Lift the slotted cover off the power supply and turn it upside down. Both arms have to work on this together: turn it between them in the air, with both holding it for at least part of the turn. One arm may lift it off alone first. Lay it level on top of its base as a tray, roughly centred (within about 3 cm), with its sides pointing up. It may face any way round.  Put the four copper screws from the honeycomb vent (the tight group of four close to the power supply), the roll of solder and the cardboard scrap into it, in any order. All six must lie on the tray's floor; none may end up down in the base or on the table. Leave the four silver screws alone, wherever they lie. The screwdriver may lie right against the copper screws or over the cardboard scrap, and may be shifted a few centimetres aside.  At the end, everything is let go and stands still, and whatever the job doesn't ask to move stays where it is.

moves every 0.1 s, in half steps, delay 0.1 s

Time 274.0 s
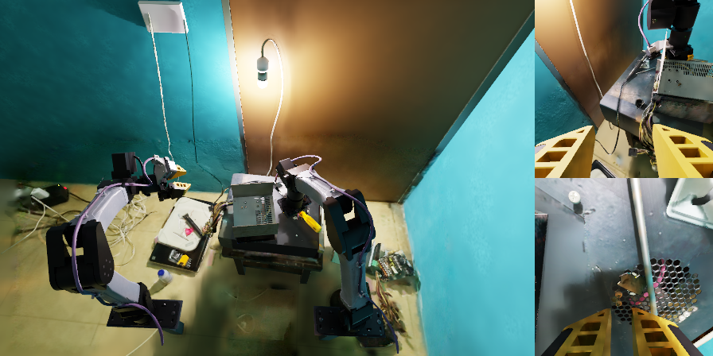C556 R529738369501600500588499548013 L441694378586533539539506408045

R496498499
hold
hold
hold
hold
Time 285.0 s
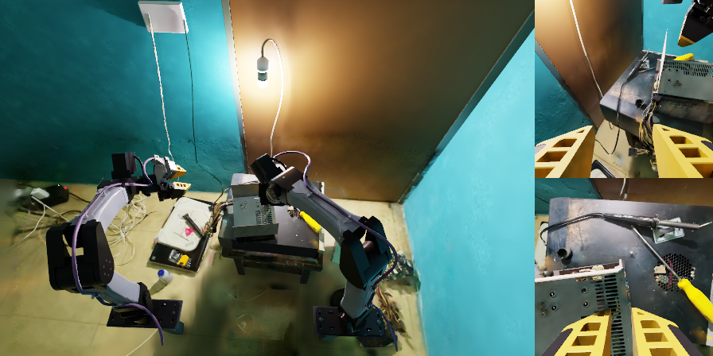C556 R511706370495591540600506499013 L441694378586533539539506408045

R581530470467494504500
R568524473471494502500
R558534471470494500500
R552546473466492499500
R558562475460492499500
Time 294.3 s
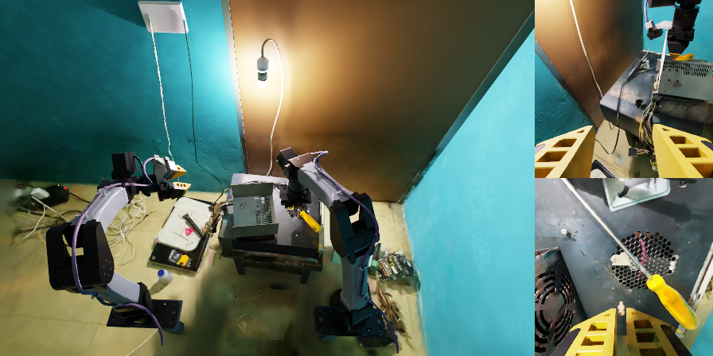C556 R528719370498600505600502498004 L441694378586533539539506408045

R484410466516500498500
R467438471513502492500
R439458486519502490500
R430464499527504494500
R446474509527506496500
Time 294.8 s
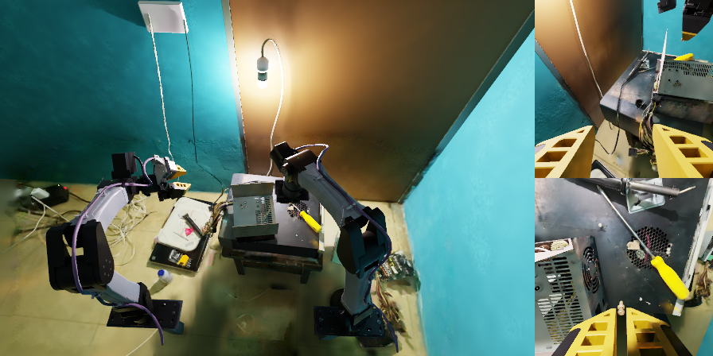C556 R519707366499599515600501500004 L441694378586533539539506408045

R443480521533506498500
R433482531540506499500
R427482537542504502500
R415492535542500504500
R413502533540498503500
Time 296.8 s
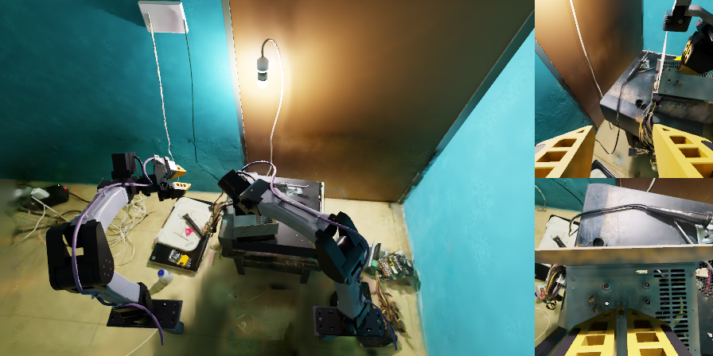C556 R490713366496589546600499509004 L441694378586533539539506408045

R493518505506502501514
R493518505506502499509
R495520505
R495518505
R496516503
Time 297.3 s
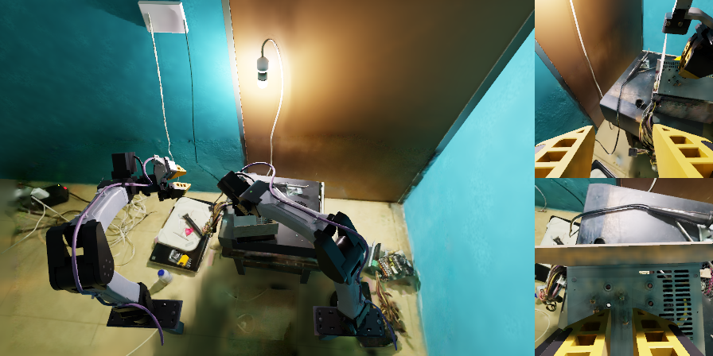C556 R490714366497588547600499509014 L441694378586533539539506408045

R497508504
R497502504
hold
hold
hold
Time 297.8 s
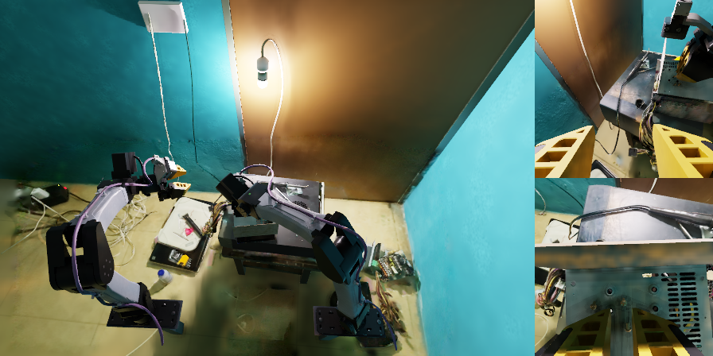C556 R489715367497587549600499508014 L441694378586533539539506408045

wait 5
R502474498 L511510508489492505492
R503448496 L520520517478486511492
R517428494496506503500 L525528526468478516495
R527412492493512507500 L528530532463472519500
R557422483487524510500 L523532537461468521500
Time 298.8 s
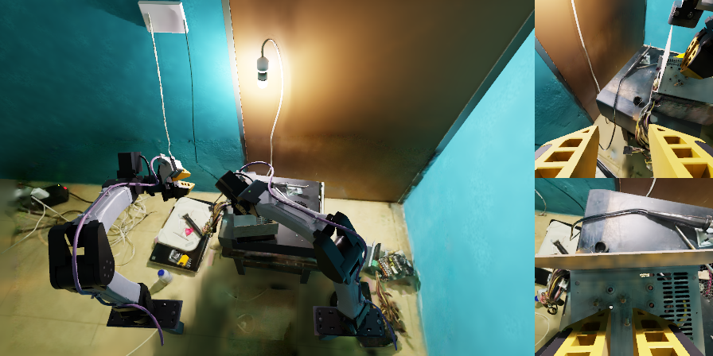C556 R489710367498587549600499506014 L445697380582542539544499410038

R578426476480534513500 L519538539457464520500
R595432480478544517511 L517544537455464520500
R597436483479548521511 L518544535453462522500
R591450482479548523507 L518544533455462522500
R586462479480546526500 L518542531455462522500
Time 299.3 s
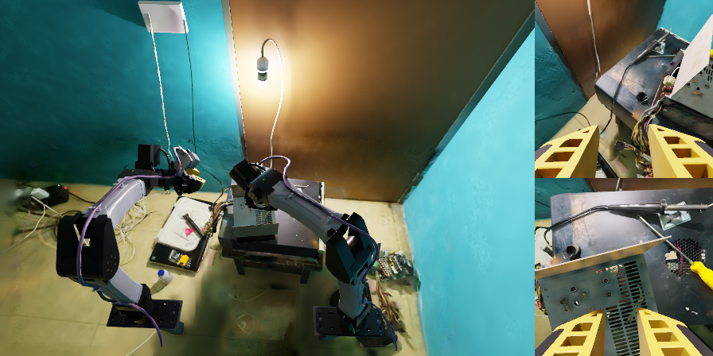C556 R504705366504592539598504481024 L451702386570560539558484420038

R582478477479546523500 L516544528455462522500
R580492474477548521500 L514544528454462524500
R571500481477548521500 L515544524456462524500
R567506485477548521500 L515544522456462524500
R564508492477548521500 L516546518456462524500
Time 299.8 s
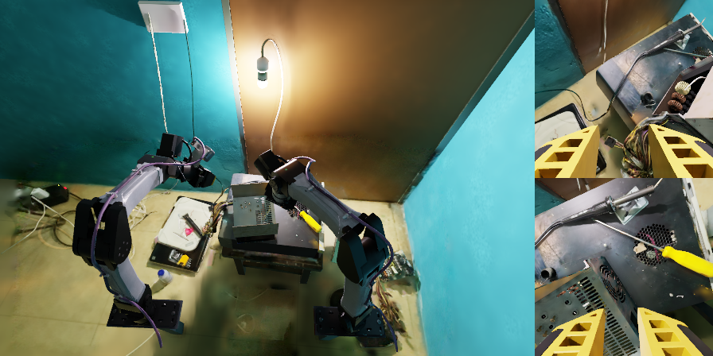C556 R519707367504596528587510451024 L457708391556576534573475437038

R559508500477548521500 L516548518456460524500
R554516507477548521500 L516548514456460526500
R547526512475546521500 L517548512456462526500
R536538517471546518500 L515546508458462527500
R527538522473548519500 L514548504458462529500
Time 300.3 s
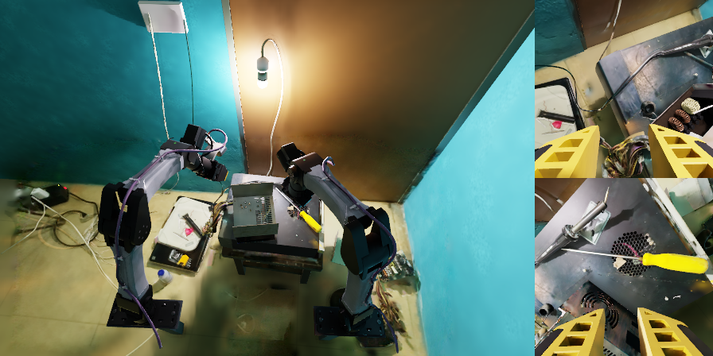C556 R531713372502599516566511426024 L465714397542588523586471458038

R507534521476548517500 L515550494456462530500
R493534519478550515500 L517550490456462530500
R472542512478548511500 L520552474455462532500
R463546503479544507500 L515550464459464533500
R469532494483532506500 L503542460466470528500
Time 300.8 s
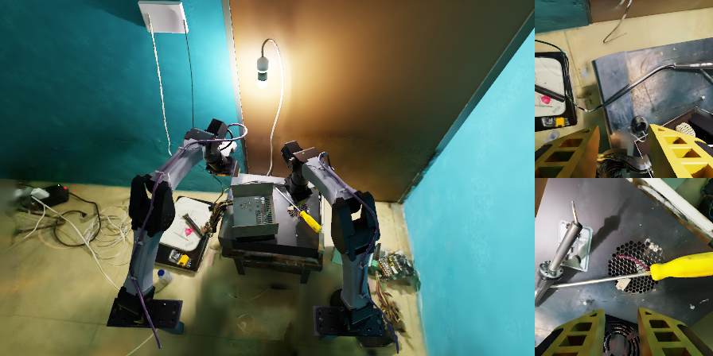C556 R530726378501600505542504409024 L473721399528595511595474480038

R473522490487522504500 L502538456468472528500
R475514491491516505500 L502536458472474529500
R476516495493512505500 L507536463474476527500
R480512497495508505500 L501534462478482525500
R484510500497504508500 L497530463481484524500
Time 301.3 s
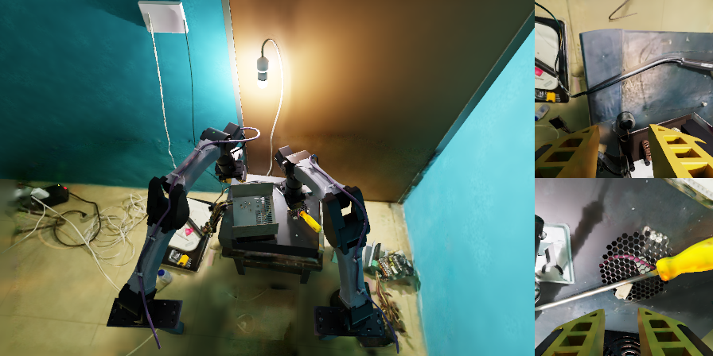C556 R527732377503600500532499405024 L478725394520598501598480495038

R488508498497502508500 L490526466485486524500
R491512495495502505500 L492522473487486522500
R491516491493502505500 L494524471487488520500
R494520487491502505500 L496526471487490520500
R494522485491500505500 L494526471487490520500
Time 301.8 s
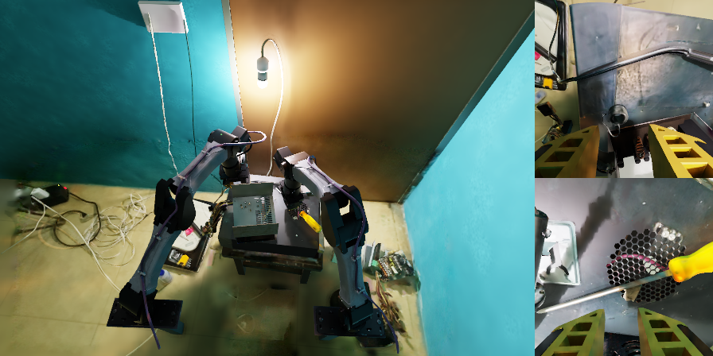C556 R527734379502600502531501405024 L480726391516599496599485502038

R494520485493500505500 L493526475489492521500
R494514487493500505500 L489522478489494519500
R494508487493500505500 L486520482492496517500
R493502489493500505500 L482518485494496517500
R494502487491500505500 L482518485494498517500
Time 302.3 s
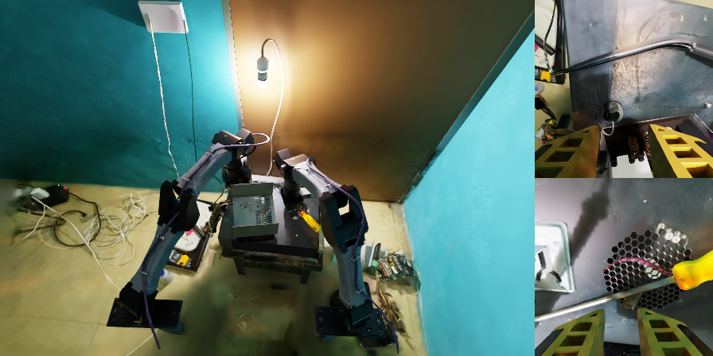C556 R527736379502600503531502405024 L481727390514599494599486505038

R494502485491500505500 L482518485494498517500
R494502487491500505500 L484516486494498515500
R496502487492500503500 L486516486494498513500
R498500488494500503500 L491510491497500510500
R499498490 L495506495
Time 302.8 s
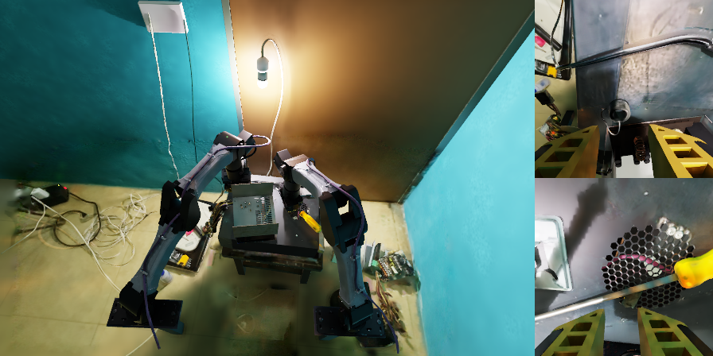C556 R526737378500600501531501405024 L479729388508599492600493506038

R501496492 L496504497
R503496492
R504496497
R504496499
R502496500
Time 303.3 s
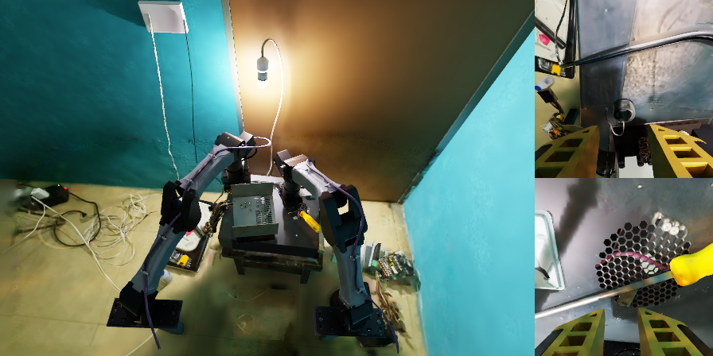C556 R526737377500600499531499405024 L479729388506599492600495506038

R502496502
R502496502
R502496502
R502496502 L504494503
R502496502 L503494504
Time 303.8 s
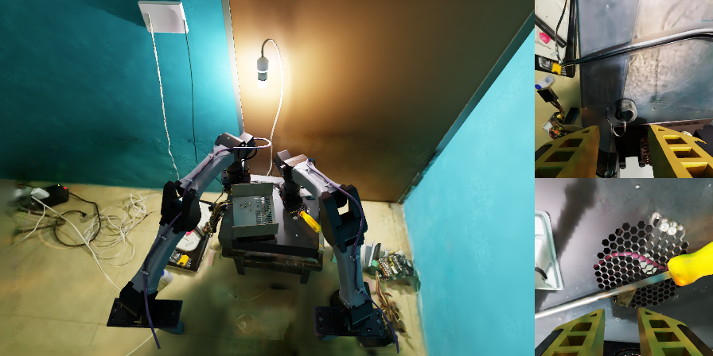C556 R526737377500600498531499405024 L479730387505599491600495506038

R502496502 L503494504
R500496502 L503494504
R500496502 L503494504
R500496502 L503494504
R500496502 L503494504
R500496502 L503494504
L507494509505500495500
R500496502 L510494513509500493500
R502502500500500498500 L512502514509500493500
R502508498498500498500 L511506510507500495500
R502514498 L509504507507500495500
R503518496494500497500 L509502505507500495500
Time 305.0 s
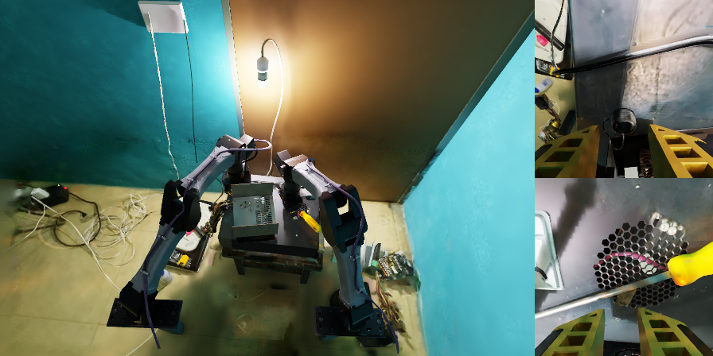C556 R526737377500600498531499405024 L479734388506599492600494506038

R504524497495500495500 L506508501504500497500
R505528495493500495500 L506506501504500497500
R505530495493500495500 L506498501
R505530495493500495500 L506492499503500496500
R505528495493500495500 L504488497
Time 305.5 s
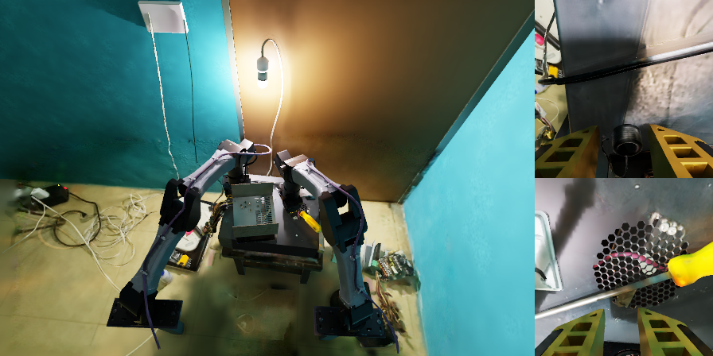C556 R526737377500600498531498405024 L479739387505599491600495506038

R504526497493500495500 L504488497
R505526495493500495500 L505488495502500498500
R503520496494500497495 L504488497500500498495
R502510500498500498495 L504488497500500498495
R502510500498500498494 L504488497500500498494
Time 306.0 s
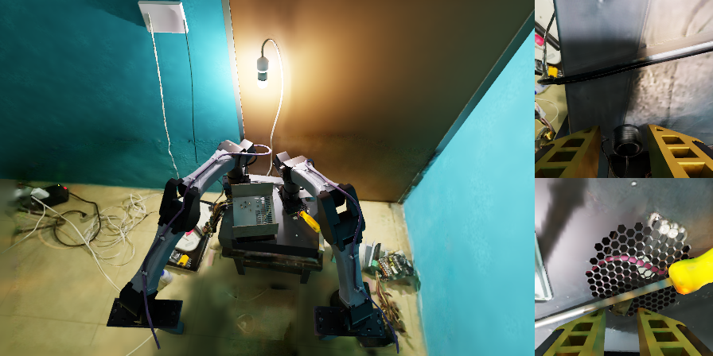C556 R526739376501600496531496405020 L479739387506599491600495506033

R502510498498500498494 L504488497500500498494
R502510498498500498494 L504488497500500498494
R503508496498500498494 L504488497500500498494
R503508494498500498495 L502488498500500498494
R505508495498500498495 L500490498500498498494
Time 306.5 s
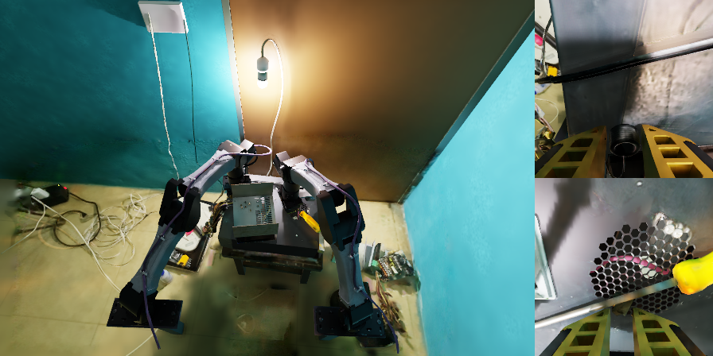C556 R526739377501600496531496405015 L479739387506599491600495506025

R503508494498500498495 L500490500500498498495
R503508494498500498507 L500492500500500500495
R503502496 L498496500500500500507
R502496498502500500500
R502492498
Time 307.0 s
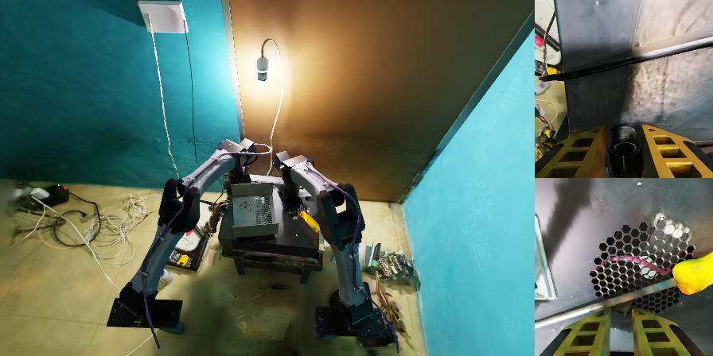C556 R526739377501600496531496405015 L479737387506599492600494506025

R502492498
R502494498
R502494498
R502492498
R502492498
R502494498
R502494498
R502494498
R497478496 L497498496498500502500
R489462490 L495494491496500503500
R489436490504500501500 L493490491494500503500
R489408490 L495484493496500503500
R496380499511498506500 L494484497496502501500
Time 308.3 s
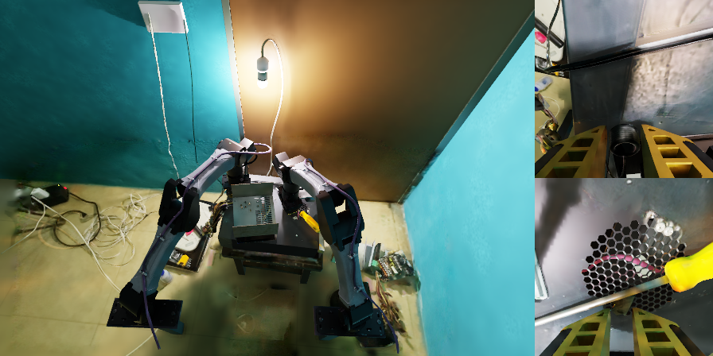C556 R526738374503600493532492405015 L479734386506599491600495506025

R503362504517494508500 L492488497496506501500
R506378501517494508500 L494498497496506501500
R516372498523484511500 L492496501496510497500
R525370493527474512500 L487488506499516496500
R525388495525476511500 L489490511501514494500
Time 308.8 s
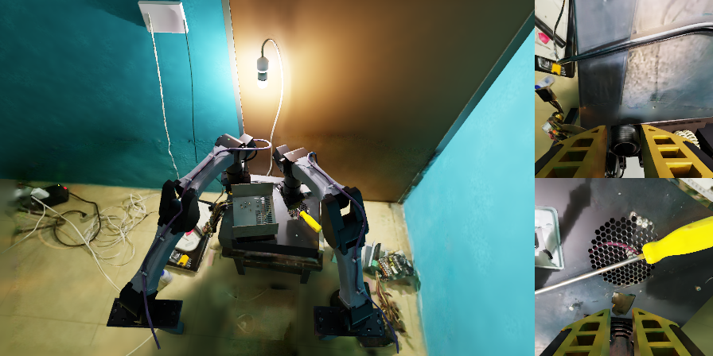C556 R526725374501600497537497407015 L479730386506599491600494504025

R522396485525470507500 L481480518503520490500
R515408478526462503500 L475472519506526489500
R500416472528452500500 L469458520508530485500
R485414476533448498500 L467446520512534483500
R466416481535446497500 L466446516512536483500
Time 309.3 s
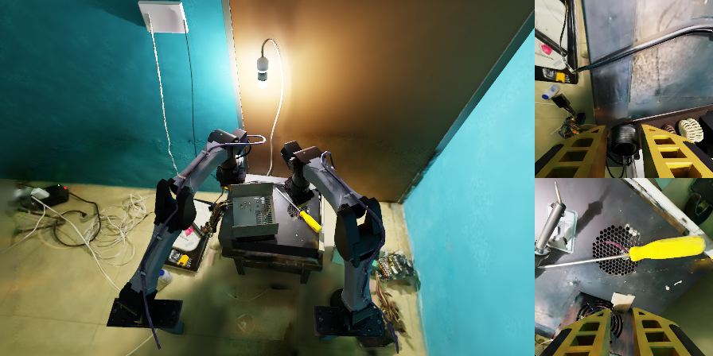C556 R530714369501600505556504417015 L474724390511599493599488492025

R456422484537444497500 L465456507510538485500
R455428488537446497500 L468470500508538487500
R457428492537448497500 L468476496506538489500
R454426500538448499500 L473476494507538491500
R451426502538448499500 L475472493510538489500
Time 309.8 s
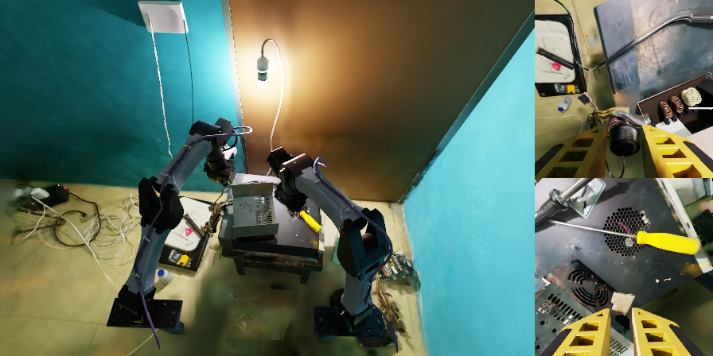C556 R522709363505599515581505441015 L467714389517598496595482473025

R449428503538446499500 L478472485509538491500
R445428503538446499500 L480472483511538491500
R443430506538446499500 L484480482509536493500
R440432510538448499500 L487490478507536495500
R435440520538448501500 L491498477507536495500
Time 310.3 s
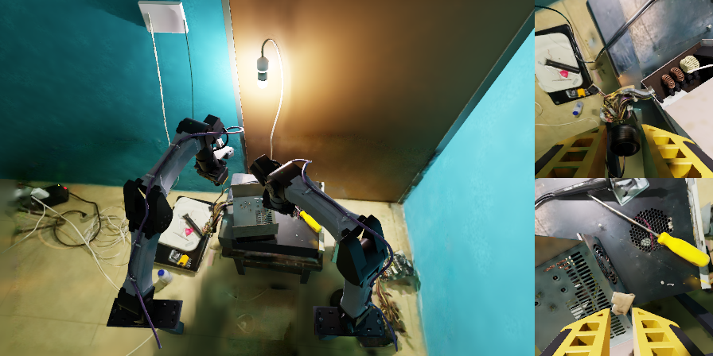C556 R513706360506596526596502471014 L462706384519598496587481454025

R430446529540448501500 L494504473505536495500
R426464541542450502500 L499502474505536493500
R425482549542454504500 L507500477507536493500
R440488544534468504500 L511502489509530493500
R450498542529476506500 L514508500507520493500
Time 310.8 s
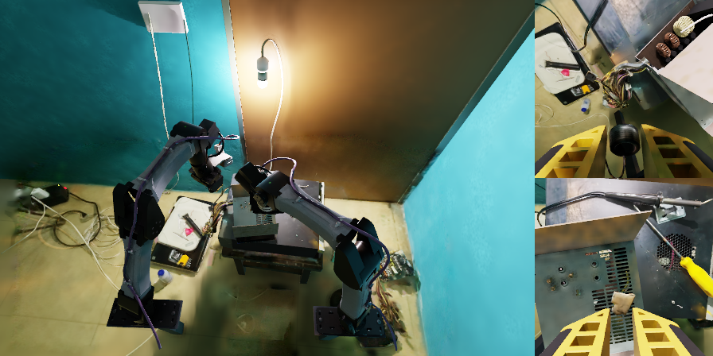C556 R503707362502592539600497500014 L459705375518598492577481440025

R457500539527482510500 L515512510507514493500
R461500533525486511500 L515514512505510493500
R462488529522490513500 L515512512505508493500
R464484527520492515500 L516512514505508493500
R469480524520494517500 L513510512505506495500
